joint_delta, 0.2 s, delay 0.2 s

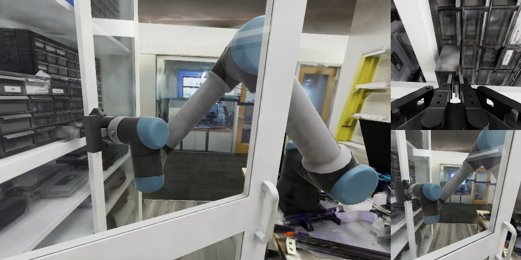R joints -174 -48 98 -225 -121 -87, 750 86 52, 90 -42 -9, 8 -4 100, 8. Camera 383 581 166, 3 -98 -20, -100 -5 5

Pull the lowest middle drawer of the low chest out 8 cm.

R500498503498500500515
